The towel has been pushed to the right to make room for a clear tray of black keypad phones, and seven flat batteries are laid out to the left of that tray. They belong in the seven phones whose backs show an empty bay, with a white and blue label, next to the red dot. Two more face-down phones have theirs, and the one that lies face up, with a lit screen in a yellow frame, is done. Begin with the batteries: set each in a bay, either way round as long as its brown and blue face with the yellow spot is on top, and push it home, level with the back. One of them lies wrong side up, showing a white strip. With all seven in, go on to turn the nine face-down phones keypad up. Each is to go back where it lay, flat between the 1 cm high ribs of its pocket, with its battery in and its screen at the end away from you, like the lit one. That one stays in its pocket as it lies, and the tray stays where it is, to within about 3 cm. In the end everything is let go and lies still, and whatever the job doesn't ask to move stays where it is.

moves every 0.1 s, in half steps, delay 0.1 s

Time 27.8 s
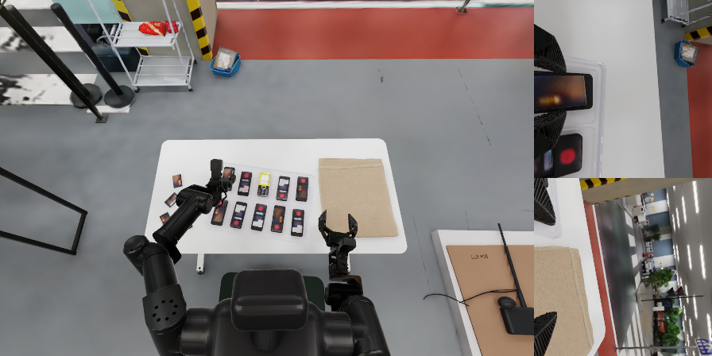C565 R568775346513511599598512486095e557745198 L445799396508573568599500488028e396717289

L502512502502498500490
L502524498
L500526500
L500522498
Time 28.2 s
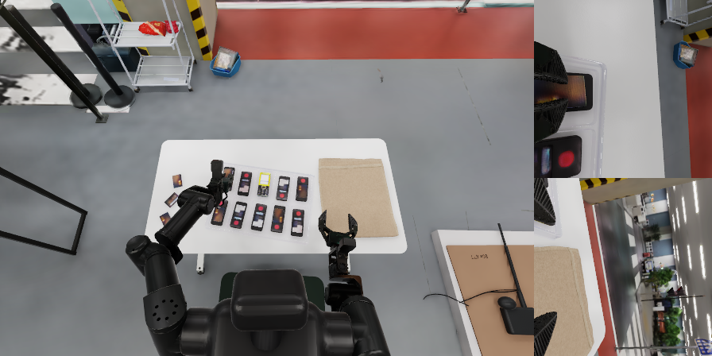C565 R568775346513511599598512486095e557745198 L445802397507572569599500489019e397718289

L500516498
L500514496
L502510496
L502508494
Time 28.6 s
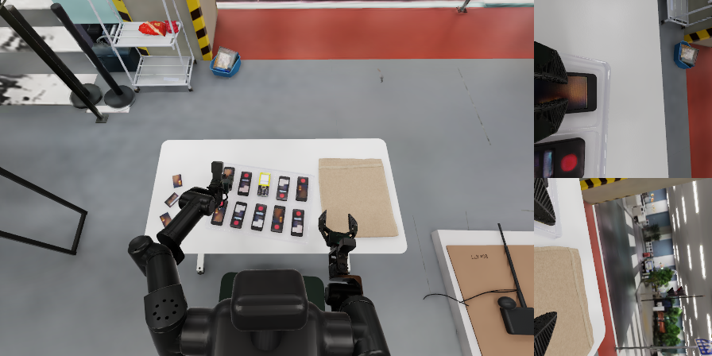C565 R568775346513511599598512486095e557745198 L445804397507572569599500490019e398719289

L500508494
L500508494
L500508494
L500508494
L500508494
L500508494
L500508494
L500508494
L500498496496502500500
L500488498
L500468506490498501539
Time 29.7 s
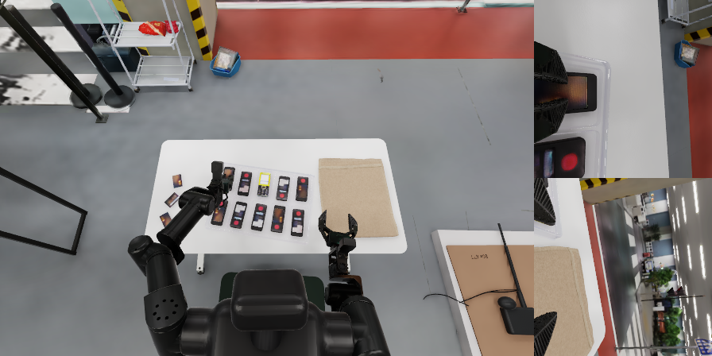C565 R568775346513511599598512486095e557745198 L445804396508573567599500489019e398717290

L497448516486496501539
L495422540486496501530
L488414549484494501512
L484412559486494501500
